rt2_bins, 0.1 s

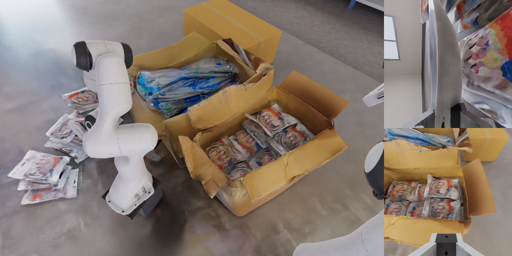R 618 -305 614, 17 44 -88, 93 -37 0, 0. L 48 864 181, -22 91 -34, 8 -33 -94, 6. Camera -297 -109 1257, 52 34 -78, 54 -84 0

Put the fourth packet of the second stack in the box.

0 128 128 128 128 128 128 255 131 125 142 126 126 127 255
